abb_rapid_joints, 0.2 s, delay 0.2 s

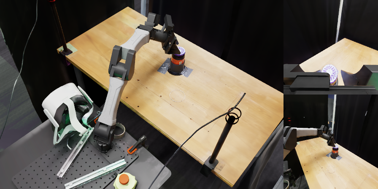R joints 24 136 124 -29 58 35, 582 112 157, 71 -62 -34, -65 -76 2, 72. Camera -297 -553 1137, 43 45 -78, 73 -69 0
MoveAbsJ [23.6,135.9,124.4,-29.2,58.1,34.7], vmax, fine, tool0;
g_MoveTo 72.4;

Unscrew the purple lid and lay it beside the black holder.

MoveAbsJ [22.8,138.6,124.5,-25.8,56.2,32.9], vmax, fine, tool0;
